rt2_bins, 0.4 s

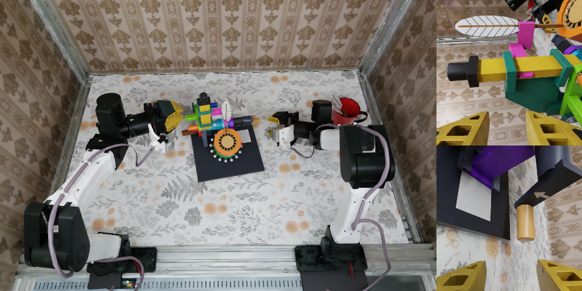R 428 -164 74, 42 82 -38, 57 9 82, 38. L 339 124 278, 41 -90 -15, -6 14 -99, 26. Camera -161 0 965, 50 2 -87, 0 -100 -2

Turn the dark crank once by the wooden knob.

0 131 133 124 128 132 127 148 128 128 128 128 128 128 183
